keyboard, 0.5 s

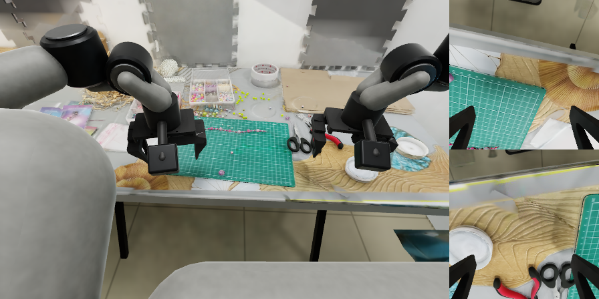R 236 335 310, -1 100 -1, -99 -1 17, 89. L -103 331 301, -1 100 1, -99 -1 -16, 89. Base. Camera 404, 0 72 70, 100 -1 0

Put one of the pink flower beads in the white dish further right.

R> x1 B 25 -3 0.0
